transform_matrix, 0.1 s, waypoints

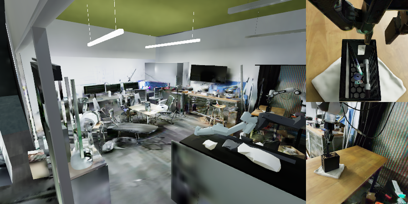R 674 100 248, 1 13 -99, 99 -13 0, 26. Camera -24 4896 1231, 71 -66 -25, -68 -73 0
matrix: 0.130 0.991 0.015 0.674 0.982 -0.131 0.133 0.100 0.134 -0.003 -0.991 0.248; gripper: 0.026

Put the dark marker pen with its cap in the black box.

matrix: 0.129 0.992 0.013 0.675 0.983 -0.130 0.127 0.101 0.128 -0.004 -0.992 0.248; gripper: 0.027
